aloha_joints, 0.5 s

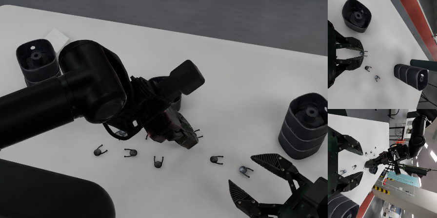R joints 14 -35 -2 -103 -15 -5 48, 430 -188 133, 55 78 -29, 83 -52 18, 58. L joints -56 12 -65 -72 47 57 -2, 545 -73 31, 34 -43 -83, -78 -62 0, 18. Camera -13 -144 951, 55 13 -83, 23 -97 0
[-0.976, 0.206, -1.127, -1.253, 0.813, 1.001, -0.036, 0.19, 0.242, -0.612, -0.028, -1.796, -0.254, -0.081, 0.836, 0.62]

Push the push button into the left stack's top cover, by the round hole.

[-0.824, 0.658, -1.276, -1.557, 0.565, 0.235, -0.469, 0.00, -0.198, -0.571, 0.261, -1.325, -0.194, -0.425, 1.259, 0.38]
